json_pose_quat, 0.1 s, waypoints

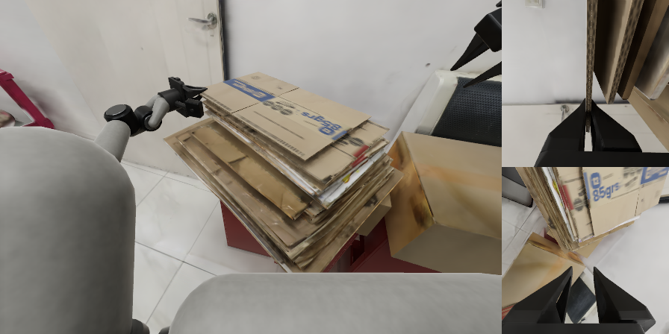R 419 -305 312, 42 17 -89, 82 34 46, 34. L 684 205 161, 70 -71 -4, -4 2 -100, 4. Base. Camera 64 60 439, 71 -1 -70, 0 -100 1
{"right": {"position": [0.419, -0.305, 0.312], "rotation": [0.133, 0.539, 0.809, 0.195], "gripper": 0.034}, "left": {"position": [0.684, 0.205, 0.161], "rotation": [0.257, -0.281, 0.666, -0.642], "gripper": 0.004}, "base": [0.000, 0.000, 0.000]}

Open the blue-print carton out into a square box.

{"right": {"position": [0.419, -0.304, 0.312], "rotation": [0.131, 0.539, 0.809, 0.194], "gripper": 0.035}, "left": {"position": [0.684, 0.205, 0.241], "rotation": [0.269, -0.318, 0.681, -0.603], "gripper": 0.000}}
